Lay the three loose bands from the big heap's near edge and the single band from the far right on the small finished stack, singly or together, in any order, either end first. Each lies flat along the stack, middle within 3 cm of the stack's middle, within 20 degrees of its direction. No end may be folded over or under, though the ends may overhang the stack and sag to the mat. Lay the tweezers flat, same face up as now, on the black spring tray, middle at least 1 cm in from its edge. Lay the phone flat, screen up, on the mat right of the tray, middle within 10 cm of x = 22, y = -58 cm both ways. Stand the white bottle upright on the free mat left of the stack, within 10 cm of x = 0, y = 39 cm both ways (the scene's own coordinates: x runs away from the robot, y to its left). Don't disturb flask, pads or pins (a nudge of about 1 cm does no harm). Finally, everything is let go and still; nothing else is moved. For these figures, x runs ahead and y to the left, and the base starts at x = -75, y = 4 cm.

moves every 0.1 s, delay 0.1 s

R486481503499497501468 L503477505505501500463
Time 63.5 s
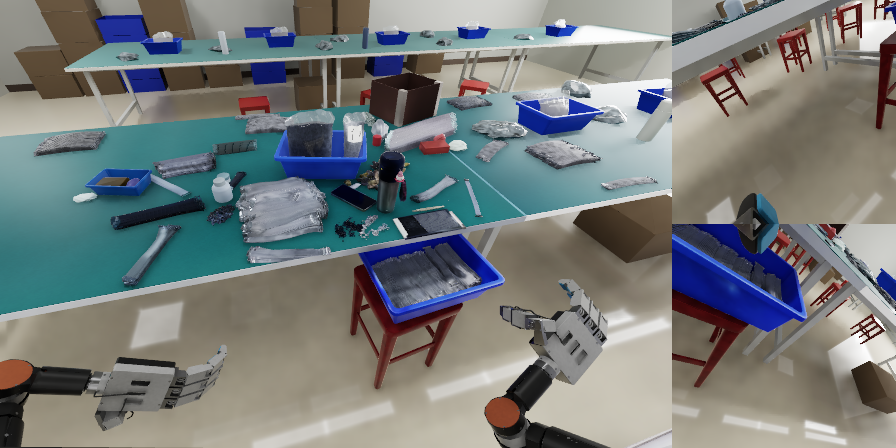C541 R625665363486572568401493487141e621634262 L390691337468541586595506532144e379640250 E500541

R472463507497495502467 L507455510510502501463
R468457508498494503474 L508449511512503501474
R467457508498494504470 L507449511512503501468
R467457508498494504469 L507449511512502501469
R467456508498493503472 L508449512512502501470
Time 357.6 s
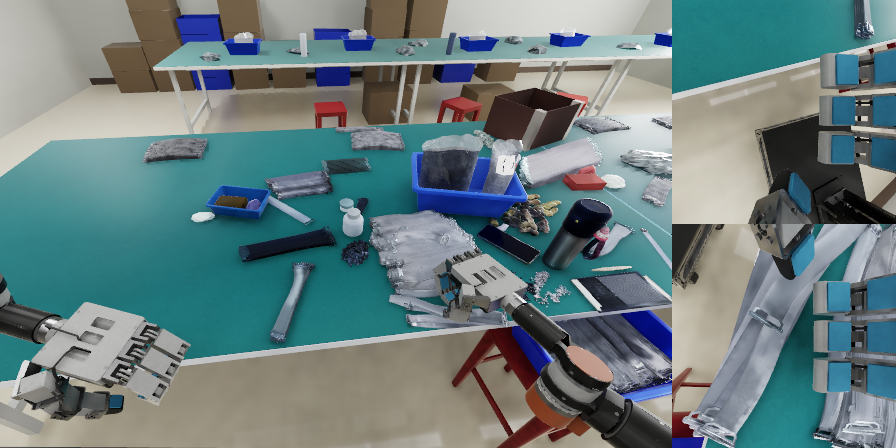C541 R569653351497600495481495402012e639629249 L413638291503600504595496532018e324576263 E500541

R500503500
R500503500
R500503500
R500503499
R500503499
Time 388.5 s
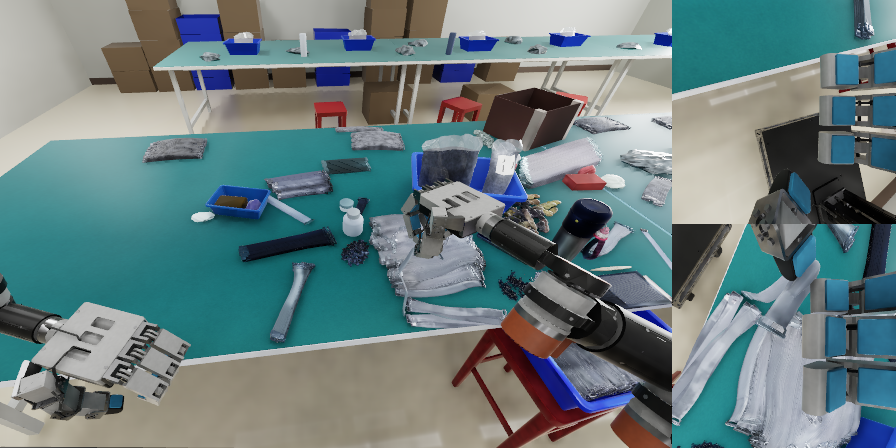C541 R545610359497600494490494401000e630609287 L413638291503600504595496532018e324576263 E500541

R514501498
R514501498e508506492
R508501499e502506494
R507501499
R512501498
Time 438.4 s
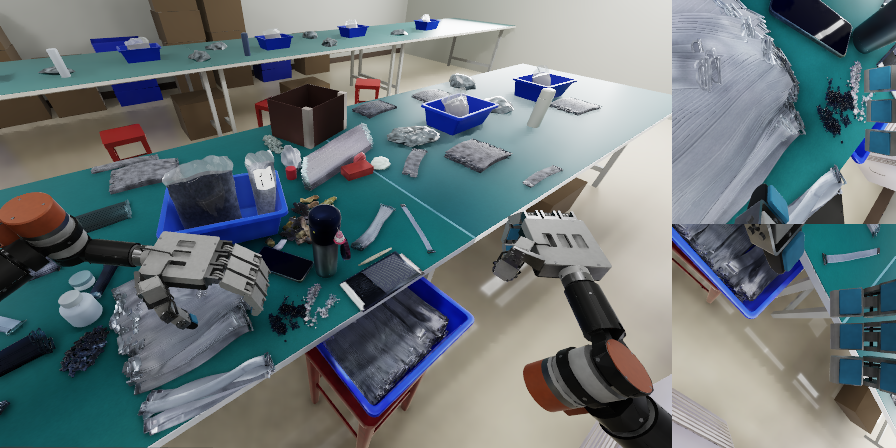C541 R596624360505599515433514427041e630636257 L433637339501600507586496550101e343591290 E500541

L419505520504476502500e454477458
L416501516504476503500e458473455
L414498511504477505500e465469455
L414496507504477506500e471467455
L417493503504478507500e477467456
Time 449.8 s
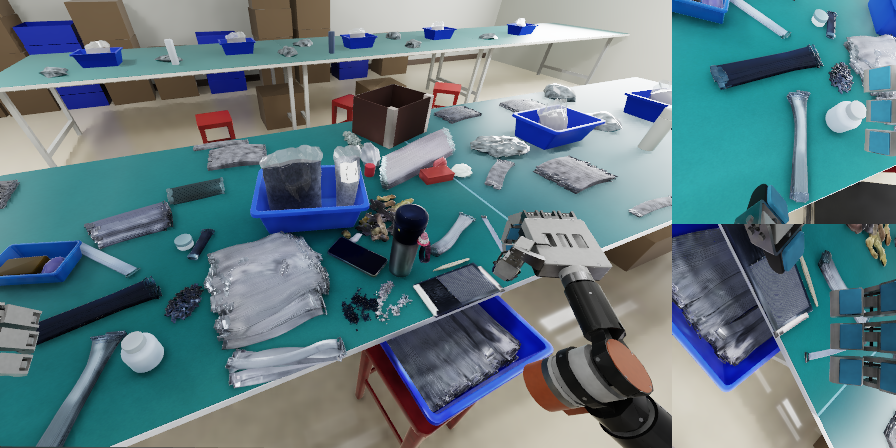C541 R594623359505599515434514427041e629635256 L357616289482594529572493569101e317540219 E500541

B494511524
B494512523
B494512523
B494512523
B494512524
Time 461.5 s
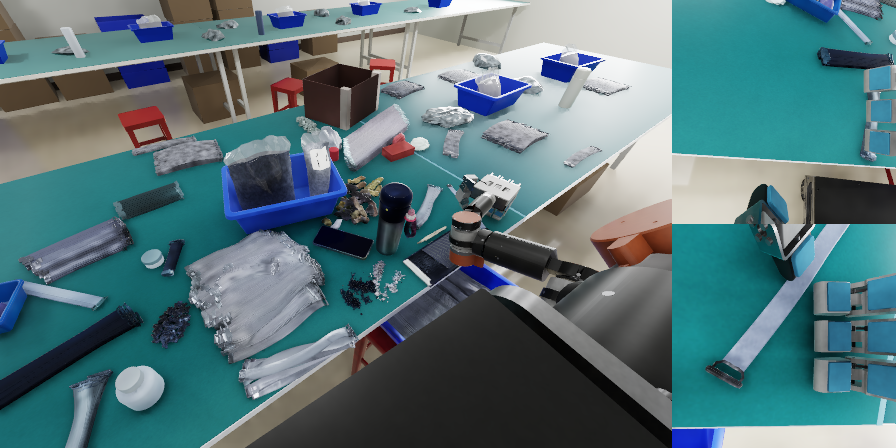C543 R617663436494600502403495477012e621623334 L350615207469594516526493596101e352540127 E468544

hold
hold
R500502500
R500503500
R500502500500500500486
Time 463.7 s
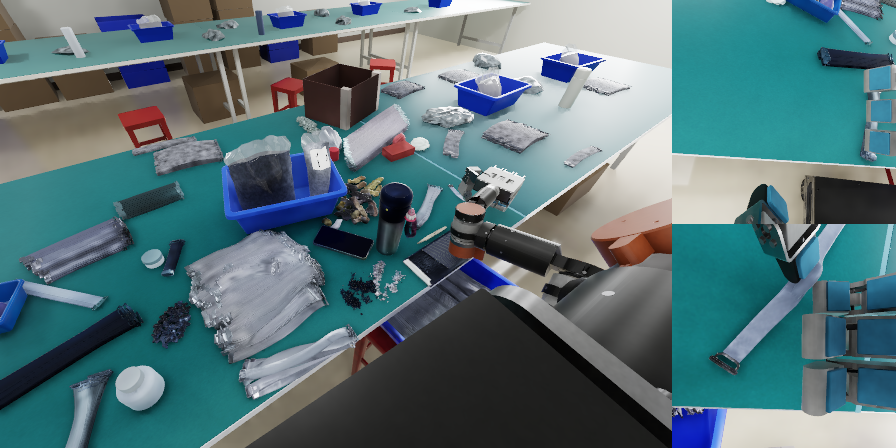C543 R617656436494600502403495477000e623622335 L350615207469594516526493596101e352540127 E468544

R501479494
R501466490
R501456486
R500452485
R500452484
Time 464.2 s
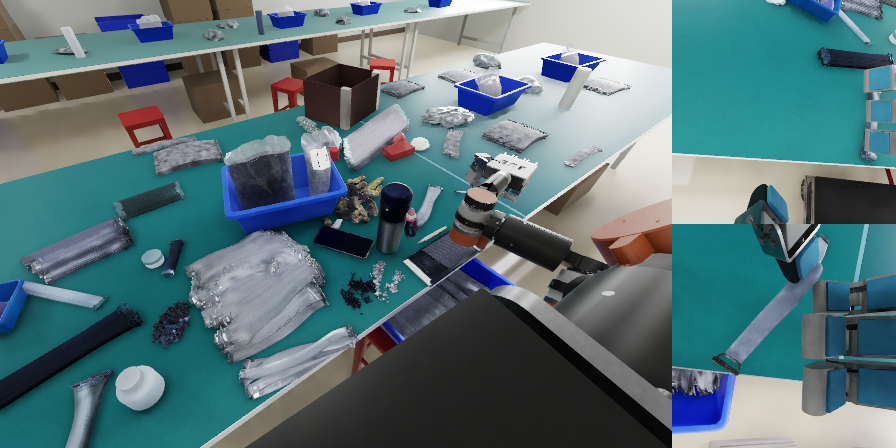C543 R617639431495600502403495477000e626620336 L350615207469594516526493596101e352540127 E468544

R500456486
R501460488
R500478494
R500495499
hold
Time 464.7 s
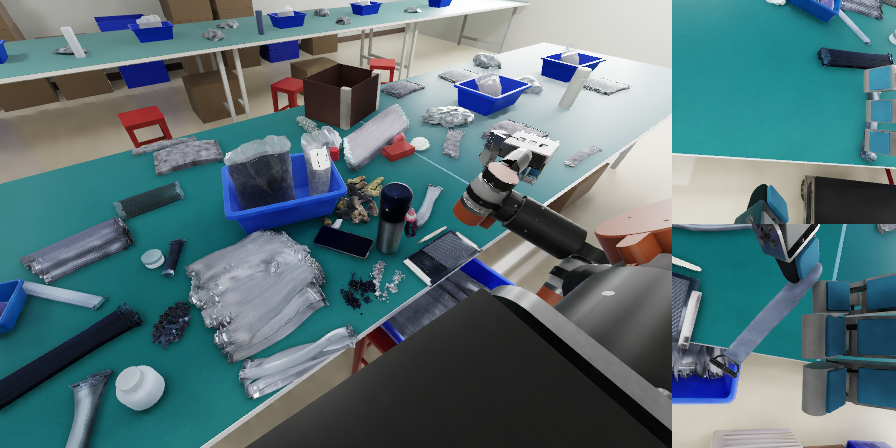C543 R617621425494600502403495477000e627616340 L350615207469594515526493596101e352540127 E468544

hold
hold
hold
hold
hold
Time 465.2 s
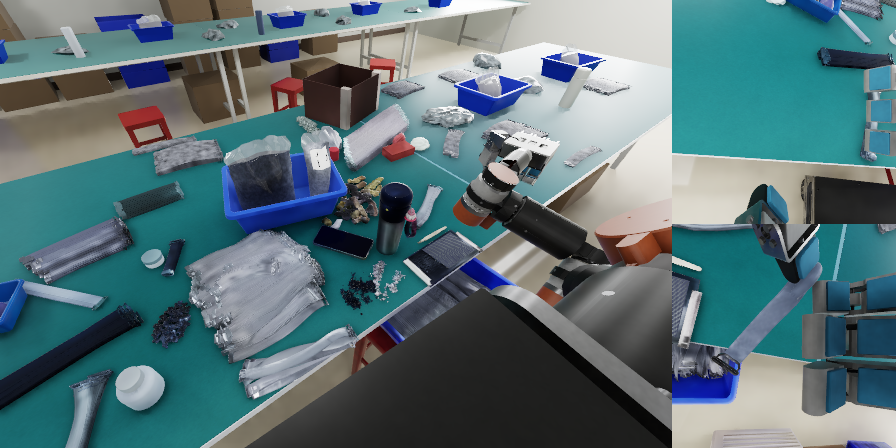C543 R617621425494600502403495477000e627616339 L350615207469594515526493596101e352540127 E468544

hold
hold
hold
hold
hold
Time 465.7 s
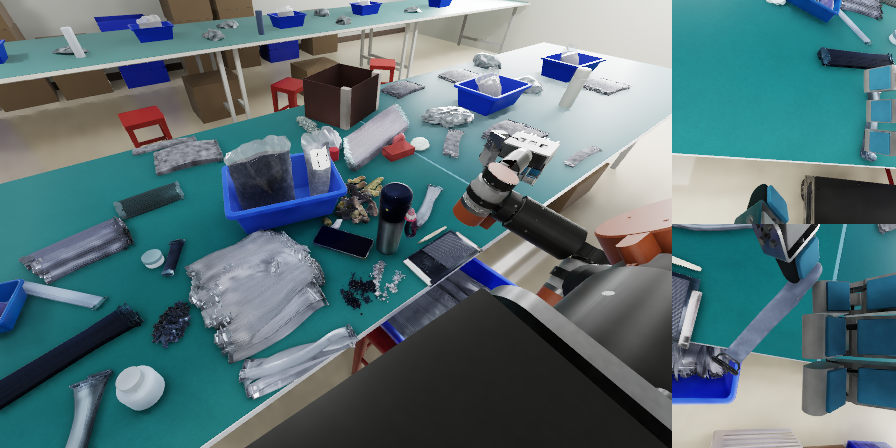C543 R617621425494600502403495477000e627616339 L350615207469594515526493596101e352540127 E468544

hold
hold
hold
hold
hold
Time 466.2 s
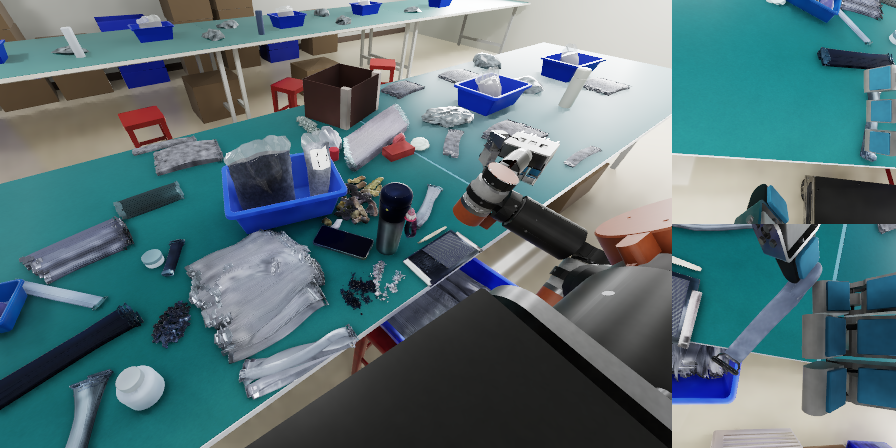C543 R617621425494600502403495477000e627616339 L350615207469594515526493596101e352540127 E468544

hold
hold
hold
hold
hold
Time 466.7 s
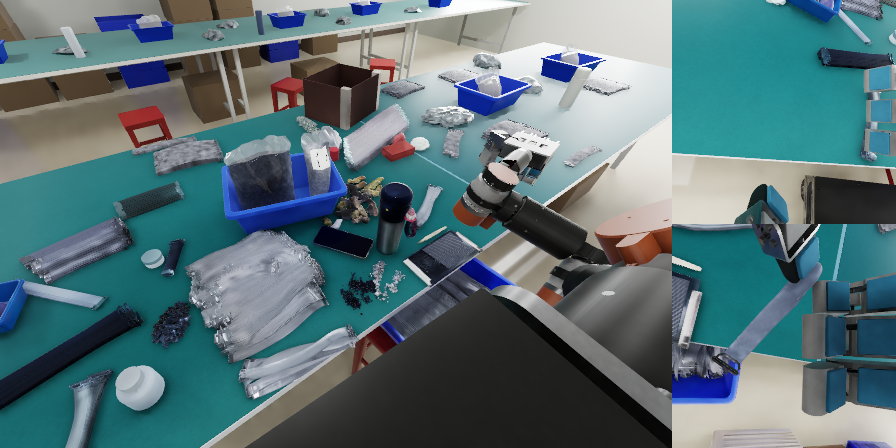C543 R617621425494600502403495477000e627616339 L350615207469594515526493596101e352540127 E468544

hold
hold
hold
hold
hold
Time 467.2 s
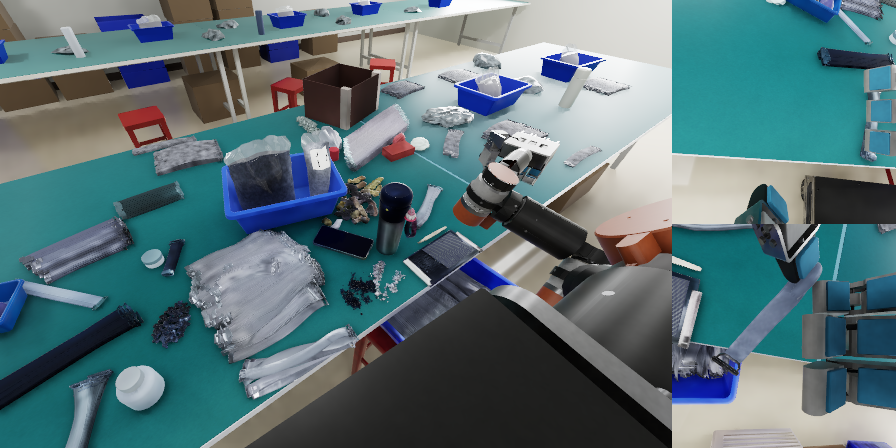C543 R617621425494600502403495477000e627616339 L350615207469594515526493596101e352540127 E468544

hold
hold
hold
hold
hold
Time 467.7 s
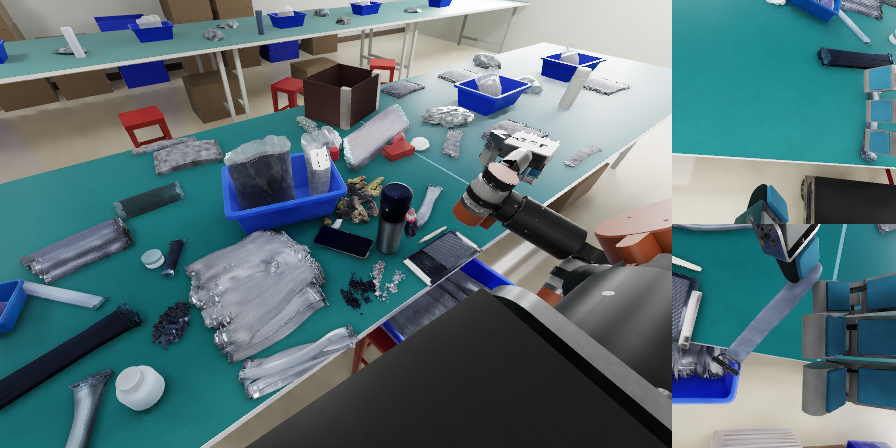C543 R617621425494600502403495477000e627617339 L350615207469594515526493596101e352540127 E468544

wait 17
R498500499500499499500e499501499
R492501496502497496500e499504496
R485503492504495493500e499508490
R478505486505492491500e499512485
R470506480506490490500e499514480
R464507473507488489500e499516476
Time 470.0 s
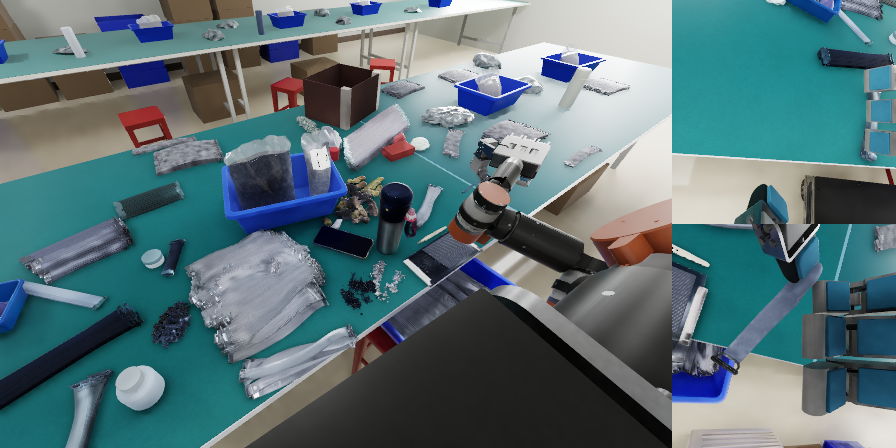C543 R610622420505599509406508468000e627620334 L350615207469594515526493596101e352540127 E468544

R459507467508485490500e500516471
R457506460508484492500e502516468
R457504454508485493500e501514467
R458501450507485496500e501513466
R462499449506486499500e502510465
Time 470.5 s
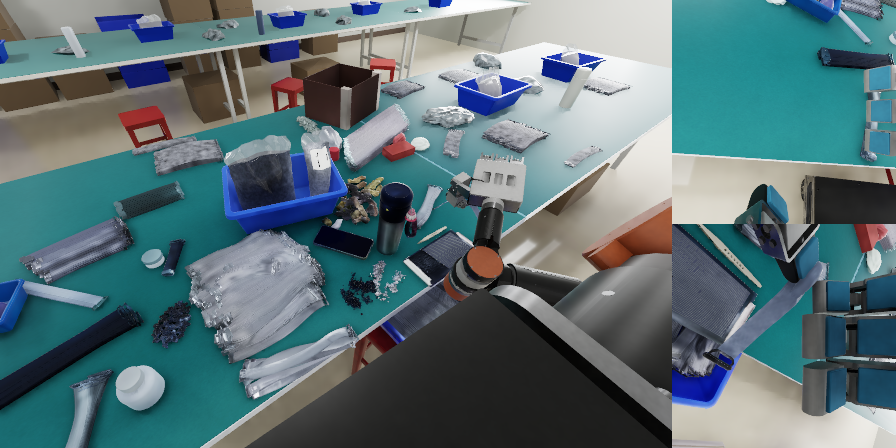C543 R587623400516594529420529447000e627628319 L350615207469594515526493596101e352540127 E468544

R469496451506488500500e502508467
R475494456505489501500e503505470
R481493463504492502500e503503474
R487494472503495502500e501502481
R493497484501497501500e501501489
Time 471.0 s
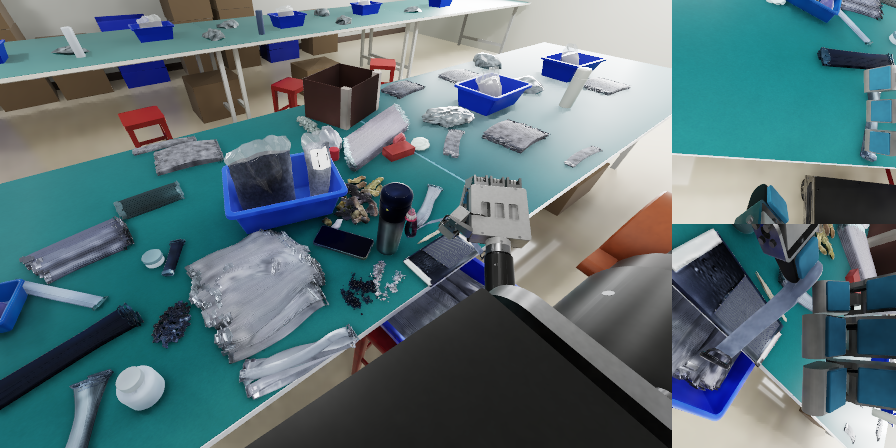C543 R573619377508591541431535436000e628631304 L350615207469594515526493596101e352539127 E468544

R498500494e501500496
hold
hold
hold
hold
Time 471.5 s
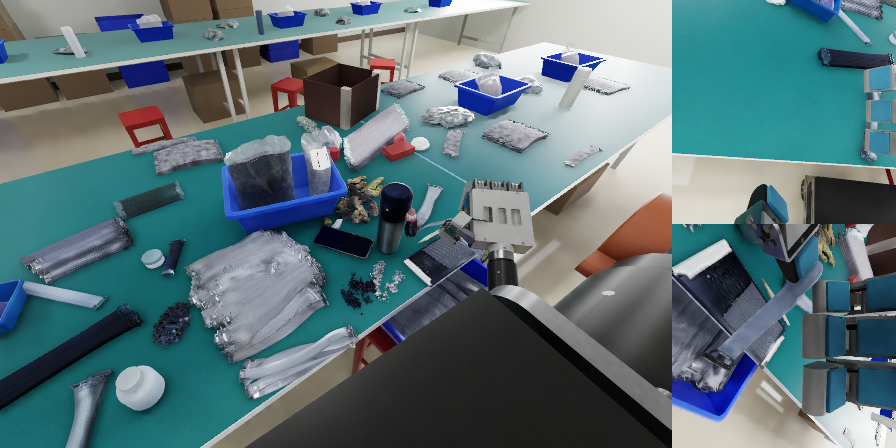C543 R572619375507591542432535435000e628632301 L350615207469594515526493596101e352539127 E468544

hold
R497499499501499501500e500501498
R488496495502496502500e498502491
R478493491503493503500e494504482
R470491486504491504500e490506474
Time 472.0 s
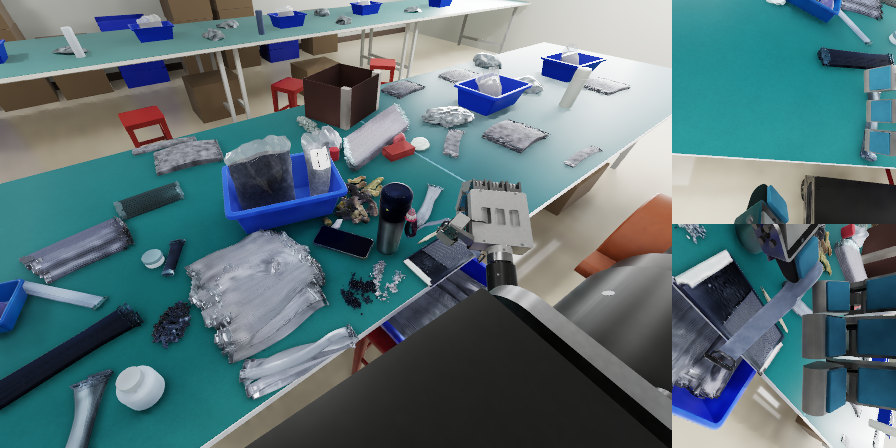C543 R568617373502590544434535433000e627632298 L350615207469594515526493596101e352539127 E468544

R464489481504489504500e488505467
R459487477504488504500e485504460
R457488474504487503500e483501456
R456491472503487501500e483497453
R457495471501487499500e481494452
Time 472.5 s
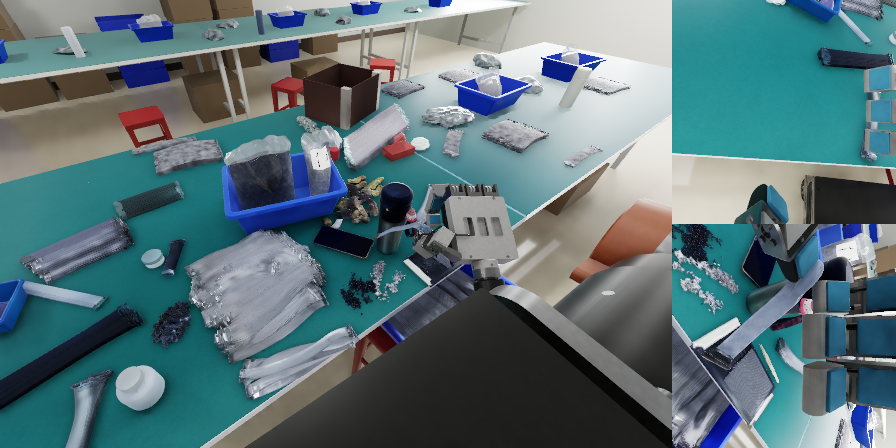C543 R546610361485585551449537422000e620633279 L350615207469594515526493596101e352539127 E468544

R459500472499488497500e481490453
R462506473498489496500e481487456
R465511475497490495500e482485460
R470515478495491494500e483485465
R476516482495493494500e485486472
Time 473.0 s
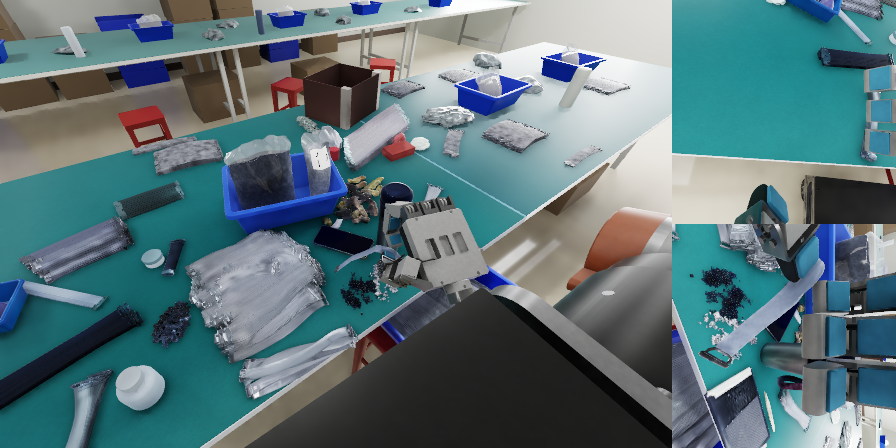C543 R524612346480587544471538412000e610628256 L350615207469594515526493596101e352539127 E468544

R484513486496495495500e489489480
R491508492497497498500e494493489
R497504498e497498496
hold
hold
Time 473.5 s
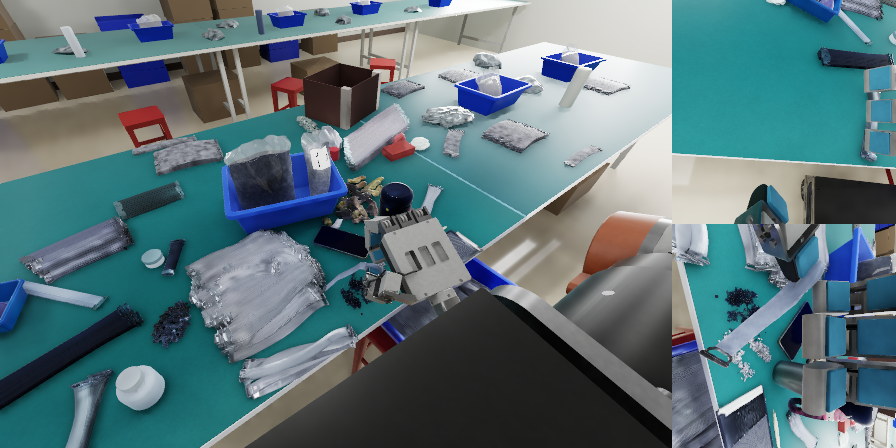C543 R518616342482590539479535409000e606623248 L350615207469594515526493596101e352539127 E468544

hold
hold
hold
R499500500e498500499
R495500499499499500500e497502502
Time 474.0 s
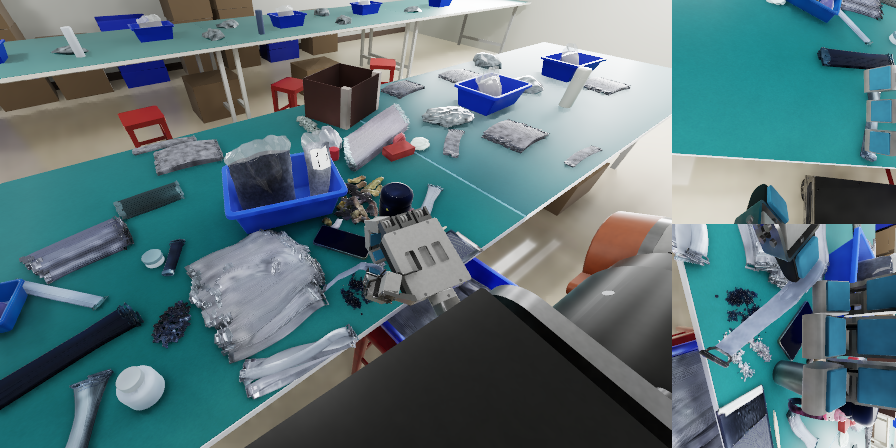C543 R518616342482591539479535409000e606623249 L350615207469594515526493596101e352539127 E468544

R490501498497498501500e497506507
R485501497496496502500e495509511
R480501496496494502500e494511514
R475502494496492502500e493512517
R471503491496491501500e492513520
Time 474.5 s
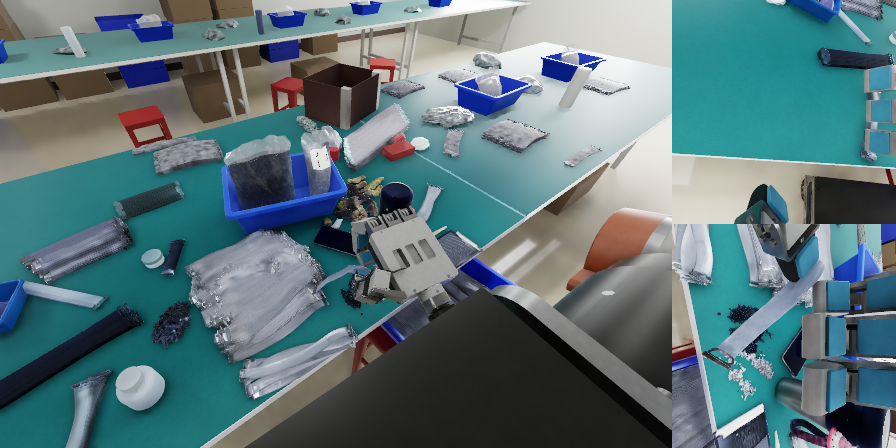C543 R511617340478592531485528405000e603627254 L350615207469594515526493596101e352539127 E468544

R468504489496489500500e490513522
R466504485495487500500e490513523
R466505483496487499500e489512524
R465506480497486498500e488511525
R466507478498485496500e488510525
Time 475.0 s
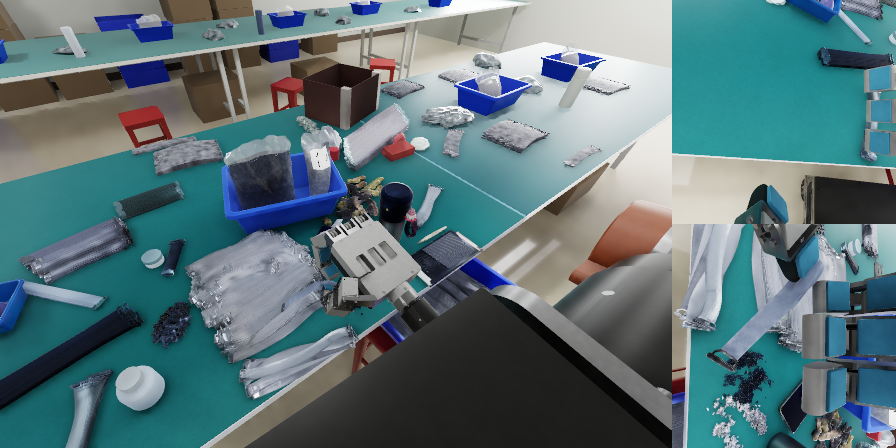C543 R493621333474595518507520402000e598633265 L350615207469594515526493596101e352539127 E468544

R468508477499485496500e488508524
R471508478500486496500e489507522
R475508479501488496500e490505520
R479507481501489496500e492504518
R485507484501490496500e493503515
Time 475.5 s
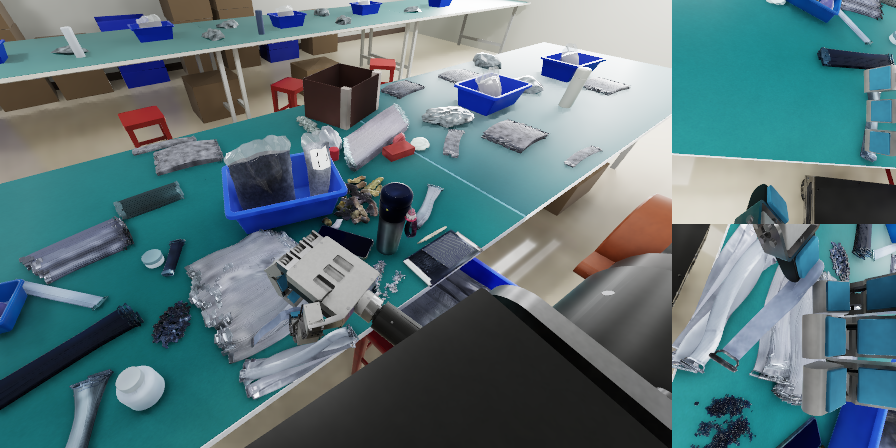C543 R478626321479597511533517407000e593637277 L350615207469594515526493596101e352540127 E468544

R489505488501493498500e495502510
R493503493501496499500e497501506
R497501498e498501502
hold
hold
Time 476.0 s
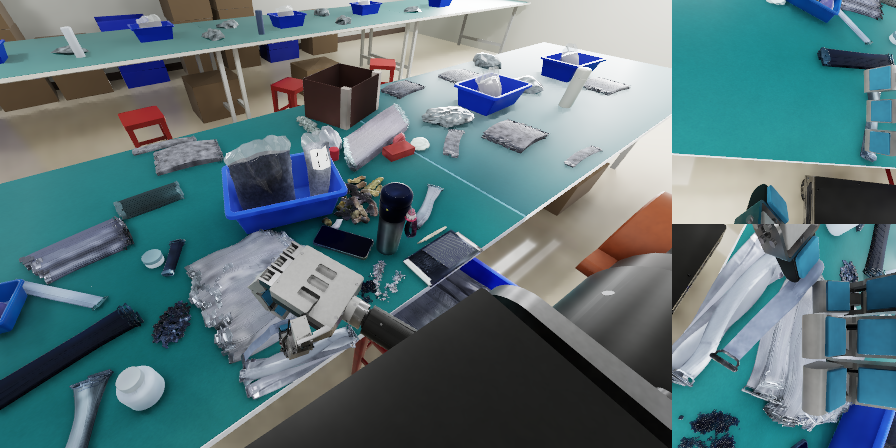C543 R474628317482598510542517411000e591638281 L350615207469594515526493596101e352540127 E468544

hold
hold
hold
hold
hold
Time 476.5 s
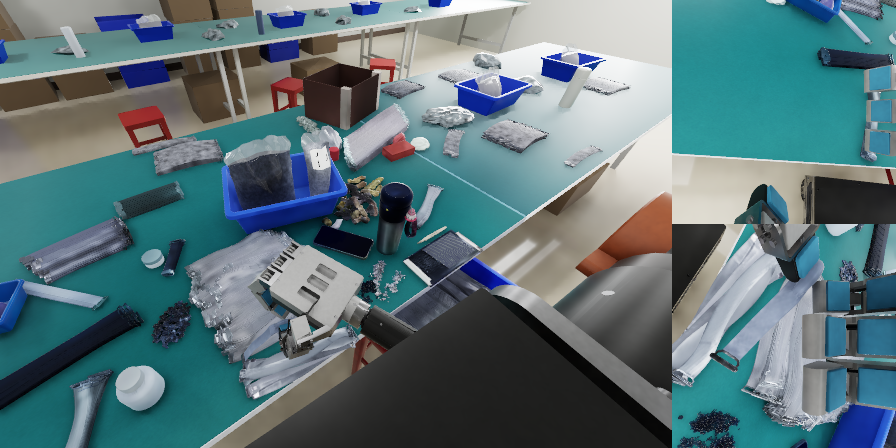C543 R474628317482598510542517411000e591638281 L350615207469594515526493596101e352540127 E468544

hold
hold
hold
hold
hold
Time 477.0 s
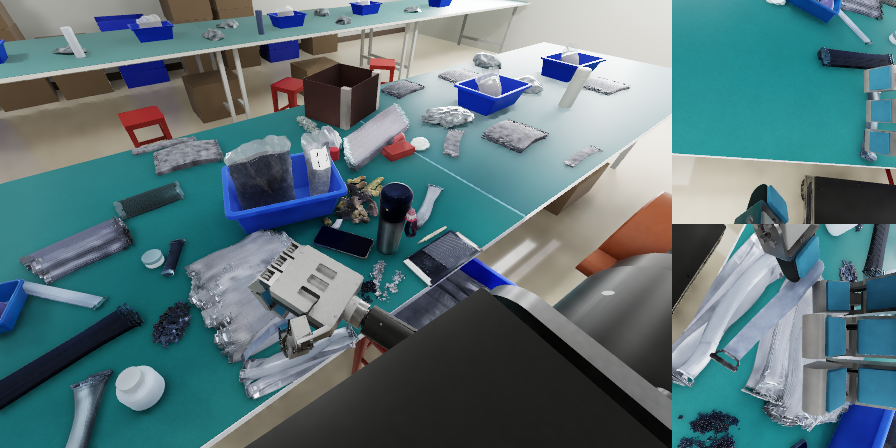C543 R474628317482598510542517411000e591638281 L350615207469594515526493596101e352540127 E468544

hold
hold
hold
hold
hold
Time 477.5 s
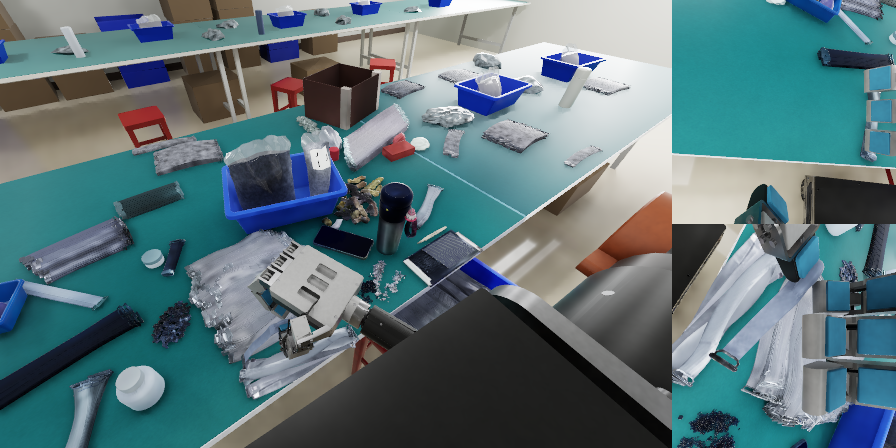C543 R474628317482598510542517411000e591638281 L350615207469594515526493596101e352540127 E468544

hold
hold
hold
hold
hold
